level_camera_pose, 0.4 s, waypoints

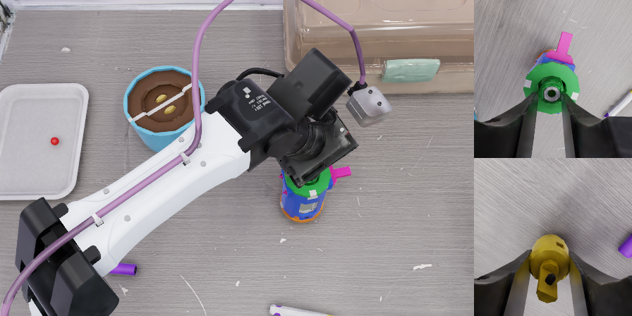R 436 817 178, -29 86 41, 81 -1 59, 42. L 82 688 310, 46 86 23, 46 0 -89, 28. Camera 856, -3 90 42, 100 4 0
R609704295471586541581499559042 L521672328546586523546500411028

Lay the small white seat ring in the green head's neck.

R609704295471586541581499559030 L521672328546586523546500411027
